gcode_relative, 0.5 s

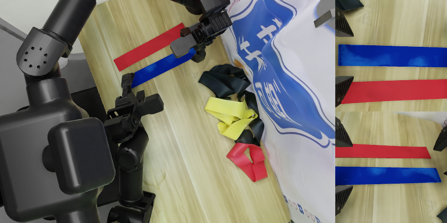R 198 172 87, 23 56 -80, 19 -83 -53, 67. L 412 246 76, -16 -2 -99, -22 98 1, 67. Camera 273 5 1314, 0 4 -100, 96 -26 -1

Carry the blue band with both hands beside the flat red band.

M2
